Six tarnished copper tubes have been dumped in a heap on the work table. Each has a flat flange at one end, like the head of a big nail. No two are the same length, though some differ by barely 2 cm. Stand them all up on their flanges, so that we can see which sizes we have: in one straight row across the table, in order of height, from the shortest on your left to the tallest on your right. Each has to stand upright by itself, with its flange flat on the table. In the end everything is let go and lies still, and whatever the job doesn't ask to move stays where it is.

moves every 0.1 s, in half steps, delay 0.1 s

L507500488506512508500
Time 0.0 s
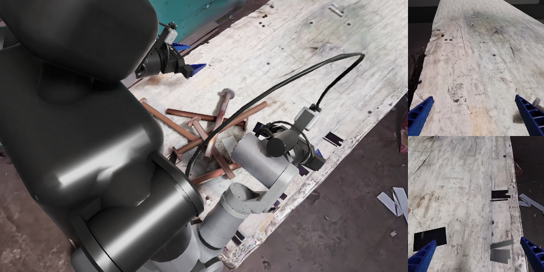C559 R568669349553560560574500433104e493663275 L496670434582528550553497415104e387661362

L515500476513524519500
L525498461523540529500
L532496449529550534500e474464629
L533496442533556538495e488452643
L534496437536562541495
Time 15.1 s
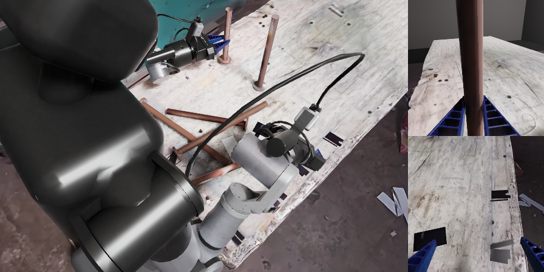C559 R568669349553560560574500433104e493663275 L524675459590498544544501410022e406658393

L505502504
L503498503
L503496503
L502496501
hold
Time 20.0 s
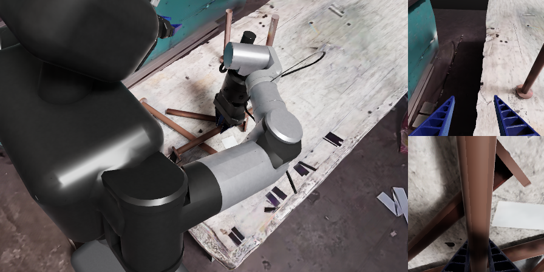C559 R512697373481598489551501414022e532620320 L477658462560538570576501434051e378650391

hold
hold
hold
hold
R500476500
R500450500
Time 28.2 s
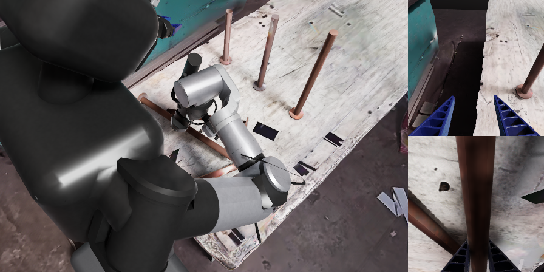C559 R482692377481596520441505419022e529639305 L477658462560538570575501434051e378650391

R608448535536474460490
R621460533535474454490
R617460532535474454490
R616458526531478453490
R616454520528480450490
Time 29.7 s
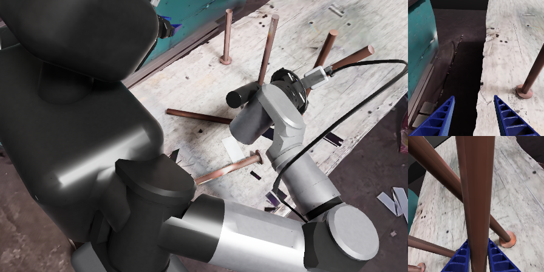C559 R572650381561543567552542426022e548613271 L477658462560538570575501434051e378650391

R607486480475494446490
R601496498478496451490
R573520506487498466490
R549538507494498479490
R520546504496498492490
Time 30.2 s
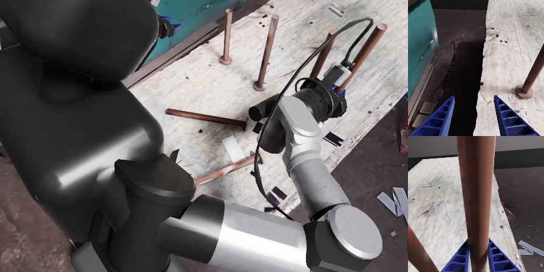C559 R595650378573527563565502424022e548612270 L477658462560538570575501434051e378650391

R507540498e490534502
R502524501e492528501
R503514500
R504498501
R502494504
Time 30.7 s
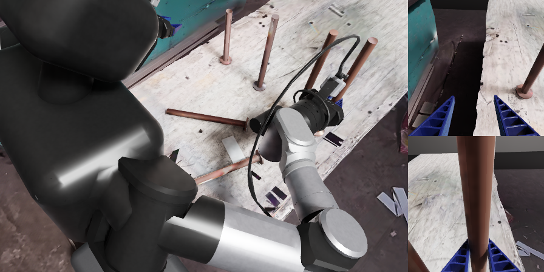C559 R597659378573527563566499425022e546618271 L477658462560538570575501434051e378650391

R503492503
R503492503
R500492503
R500492503
R502494501
R502496501
hold
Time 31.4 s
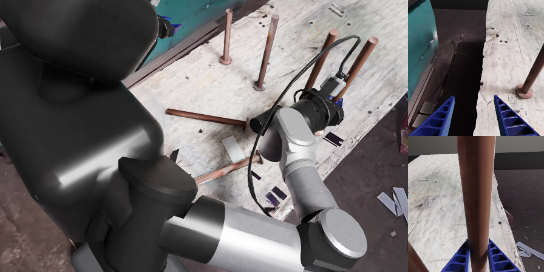C559 R597658378573526563566500425022e546619271 L477658462560538570575501434051e379650391

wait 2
R500504500 L504508485485494493500
R501508498 L507516472471488489500
R501510496499500502531 L514522455453480482500
R501506496499502502531 L519526443441472477500
R500504497500500500525 L523526431437466476500
R497506497499500502506 L524526427435462475500
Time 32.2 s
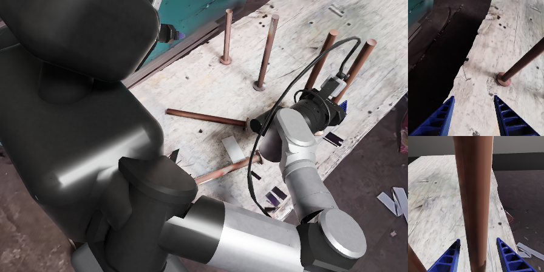C559 R597658378573525564566500425048e546619270 L480665451554557562584467457051e390656388

R481498482 L527526421435460478500
R466490469 L524524418436458480500
R448486447 L526520415437456485500
R438486425499502502500 L523520415438454487500e511472571
R458498400496506507500 L527518414440452491500e456432650
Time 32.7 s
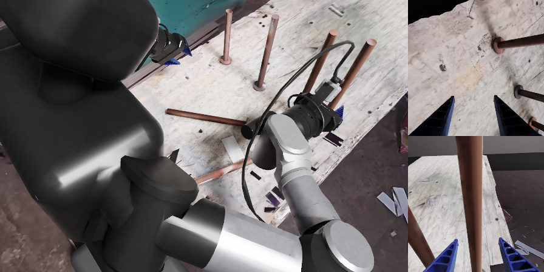C559 R590655370574525563565500424051e546615263 L486672430546579541580443520051e412661384

R479508387495508509500 L518528403433444499500e461414660
R502516385494510508500e475456417 L519534383423434501500e496412637
R507520397492510509500e474456431 L518536372417426506500e524428600
R513518412492510509500 L519536370419422510500e544446565
R510518425494508508500 L522532373423422514500e556470533
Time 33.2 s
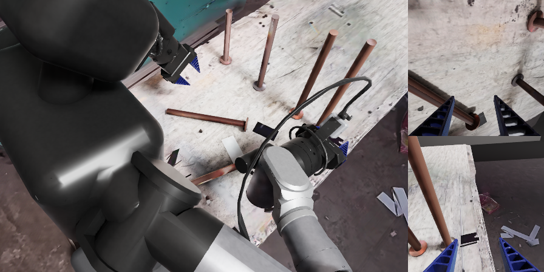C559 R589656342577533555558501419051e541604245 L493676409540590517560461570051e411651404

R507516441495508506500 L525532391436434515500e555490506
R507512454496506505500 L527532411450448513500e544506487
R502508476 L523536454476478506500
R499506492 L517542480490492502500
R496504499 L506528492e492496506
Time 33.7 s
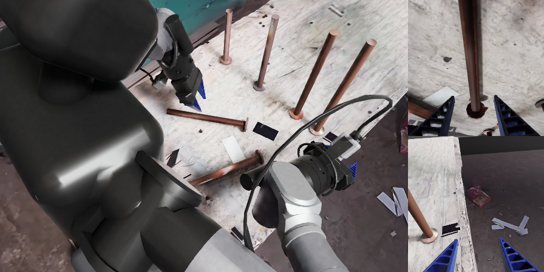C559 R591658331578537550554500416051e539596239 L499684389531595493526499597051e420649406

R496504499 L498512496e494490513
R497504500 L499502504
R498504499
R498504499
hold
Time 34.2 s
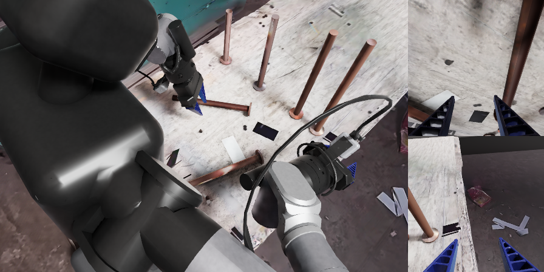C559 R591658331578537550554500416051e539596239 L499686388530595492524501597051e419648406

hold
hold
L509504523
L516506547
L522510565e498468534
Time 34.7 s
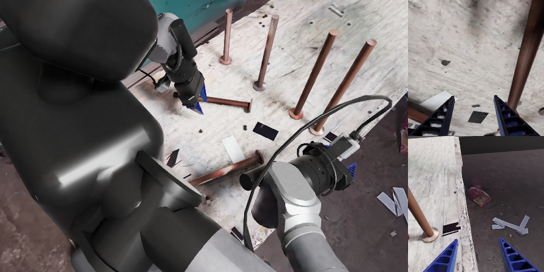C559 R591658331578537550554500416051e539596239 L500687391529595492525501597051e419647407

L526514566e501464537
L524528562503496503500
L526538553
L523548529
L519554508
